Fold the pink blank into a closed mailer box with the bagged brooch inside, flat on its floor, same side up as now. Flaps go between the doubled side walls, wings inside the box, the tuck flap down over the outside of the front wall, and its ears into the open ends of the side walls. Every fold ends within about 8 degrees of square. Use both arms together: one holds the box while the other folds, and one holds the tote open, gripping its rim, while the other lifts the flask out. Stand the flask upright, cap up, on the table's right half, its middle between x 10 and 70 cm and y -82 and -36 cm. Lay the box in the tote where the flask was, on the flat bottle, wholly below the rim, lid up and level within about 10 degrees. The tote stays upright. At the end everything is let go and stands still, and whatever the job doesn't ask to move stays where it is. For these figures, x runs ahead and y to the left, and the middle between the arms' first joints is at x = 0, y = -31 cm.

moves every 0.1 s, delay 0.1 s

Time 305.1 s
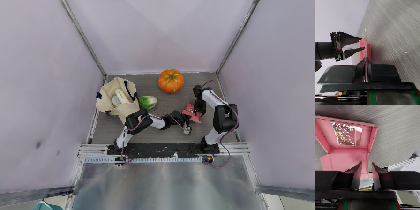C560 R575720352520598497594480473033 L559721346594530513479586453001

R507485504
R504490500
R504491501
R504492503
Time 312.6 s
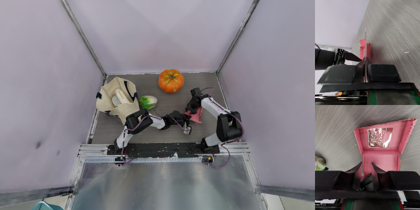C560 R555722360494596527582520446030 L559721346594530514480586453001

R486499501500499507505
R488489507499497504500
R492480511498496501500
R493469513498495501500
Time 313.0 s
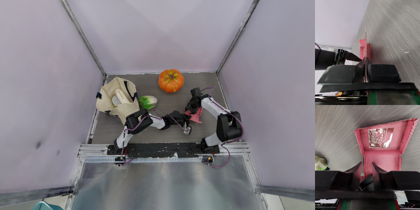C560 R555722360494596527581520445033 L559721346594530514480586453001

R493459514499495501500
R496466509500495501500
R498478503500495501500
R511489499496493497500
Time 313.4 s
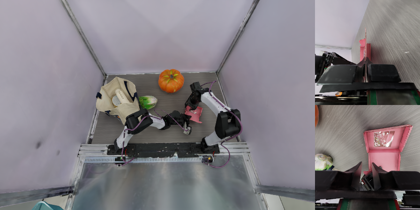C560 R553713364494597525582519446033 L559721346594530514480586453001

R520491500493491495500
R525489504493490493500
R519489506497491495500
R518489503497491496506
